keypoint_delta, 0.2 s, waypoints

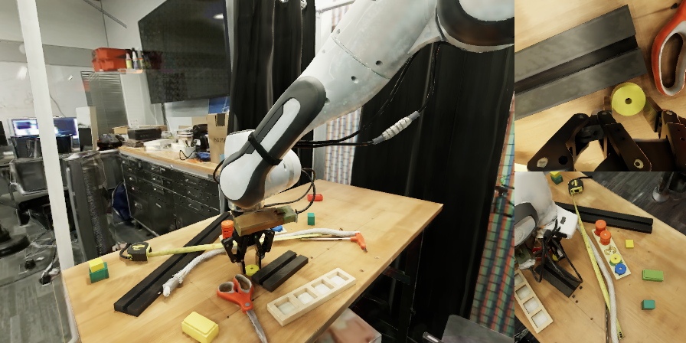R -33 393 588, 2 100 0, -91 2 -42, 35. Camera 406, -1 24 97, 100 4 0

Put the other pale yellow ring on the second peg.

R500500500482501492518500509
